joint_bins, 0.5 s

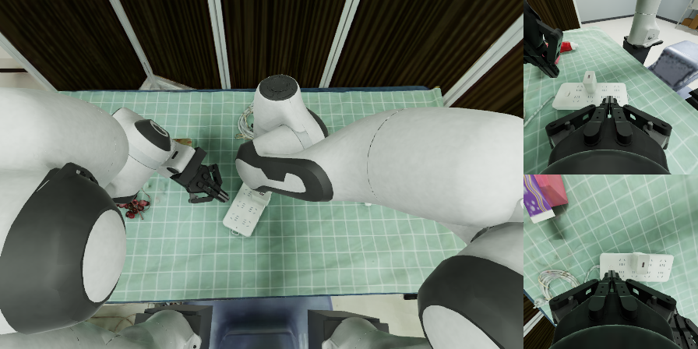R joints 8 12 21 -132 -7 143 100, 462 0 121, 0 1 -100, -93 38 1, 1. L joints -17 12 19 -142 -52 113 110, 365 126 103, -30 -69 -66, -92 40 0, 1. Camera 124 24 852, 38 -1 -92, 4 -100 2

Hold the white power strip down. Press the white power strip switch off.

132 137 126 135 124 129 136 1 129 132 127 130 126 126 130 0
